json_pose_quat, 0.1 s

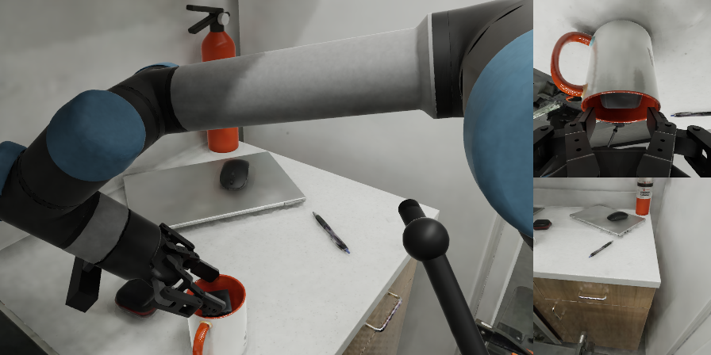R 503 248 111, -44 -56 -70, 79 -62 0, 53. Camera 165 543 549, 54 -67 -51, -78 -63 0
{"arm": {"position": [0.503, 0.248, 0.111], "rotation": [0.169, 0.829, 0.404, -0.348], "gripper": 0.053}}

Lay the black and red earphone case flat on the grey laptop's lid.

{"arm": {"position": [0.503, 0.248, 0.126], "rotation": [0.168, 0.829, 0.404, -0.347]}}
